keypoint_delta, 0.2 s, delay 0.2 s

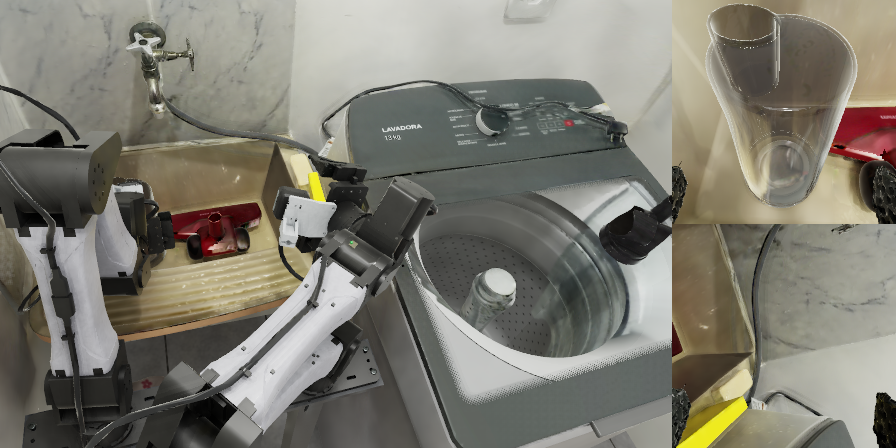R 31 521 497, -55 21 81, 20 -90 37, 93. L -281 739 563, -27 55 79, 95 3 31, 93. Camera 1253, 11 77 63, 99 -14 0

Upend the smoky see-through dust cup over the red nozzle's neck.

R500500500499504498501496502 L486519543504498504494494504
